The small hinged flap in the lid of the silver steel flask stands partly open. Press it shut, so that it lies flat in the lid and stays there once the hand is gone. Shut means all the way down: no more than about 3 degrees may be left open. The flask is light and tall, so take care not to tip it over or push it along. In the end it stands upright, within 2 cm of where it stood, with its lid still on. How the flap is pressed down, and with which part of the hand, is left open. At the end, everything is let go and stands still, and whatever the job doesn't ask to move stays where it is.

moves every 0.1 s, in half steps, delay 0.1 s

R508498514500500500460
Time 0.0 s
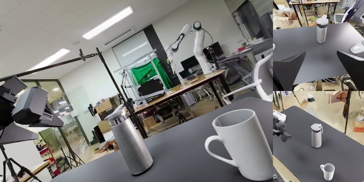C499 R445497339527565571593502463086

R516496528500500500460
R532492556500502500460
R545490577500502500460
R553490591501502498473
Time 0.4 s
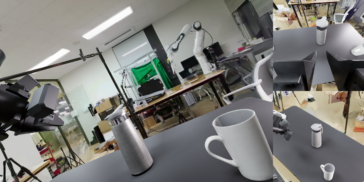C499 R448497344527565571593502462027

R558492595501504498485
R558492599
R558494599500504500500
R553496591
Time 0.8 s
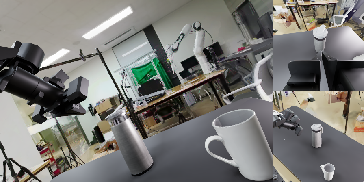C499 R461496366529565570592502460000

R552496586
R538496566
R526498546501502498500
R513498521
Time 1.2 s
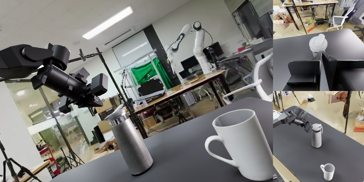C499 R470496382530566569591502459000

R503500506
hold
hold
hold
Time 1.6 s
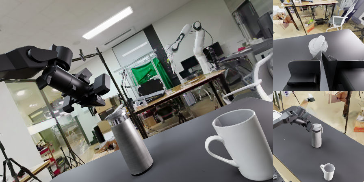C499 R471496383530566569591501459000

hold
R500496500
hold
hold
hold
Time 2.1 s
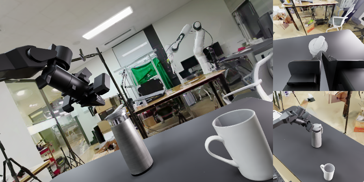C499 R471496383531565569591501459000

hold
R508500514
R513500529503500499500
R525502552512500495500
R535506567521500492500
R536516570521500492500
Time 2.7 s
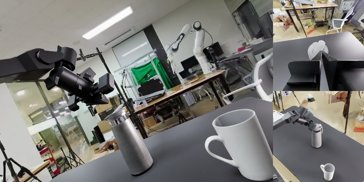C499 R474496391532561572591501459000

R532528560516500493500
R516532535506500497500
R507534511497500501500
R502530501491500504500
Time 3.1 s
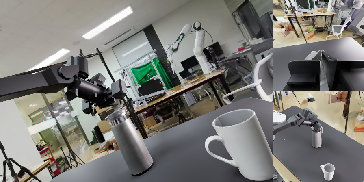C499 R479501401534553578591501459000

R500528500491500504500
R498524499496500502500
R500524500
R502522501
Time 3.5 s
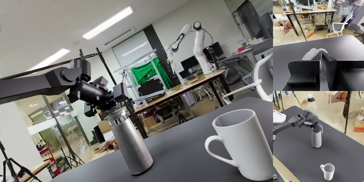C499 R479505400534555576591501458000

R502516501
R498514499
R500516500
R499516502
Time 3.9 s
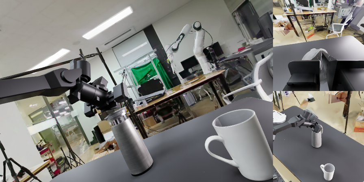C499 R479505400534555576591501458000

R499516502
R500514500
R501512498
R500514500
R499514502
R499512502
R500512500
R498512499
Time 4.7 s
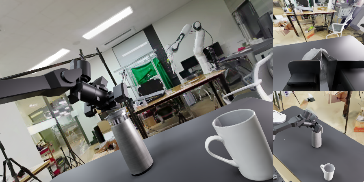C499 R479505401534555577591501458000

R501514498
R500514500
R502512501
R500500500498500499500
